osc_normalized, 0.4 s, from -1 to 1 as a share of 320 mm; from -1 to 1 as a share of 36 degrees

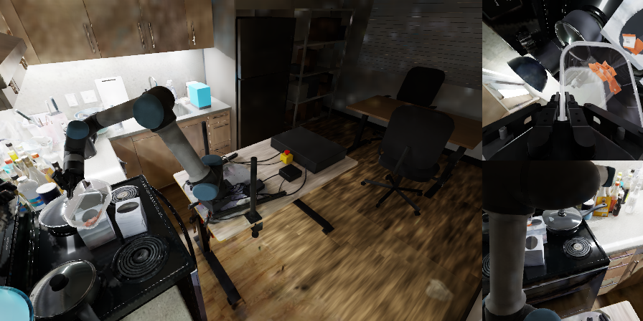R 580 -136 281, 33 91 -26, -70 5 -71, 7. Camera 568 789 885, -58 -58 -56, -71 71 0

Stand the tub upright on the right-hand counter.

[-0.003, -0.022, -0.004, 0.062, -0.001, 0.003, 0.99]
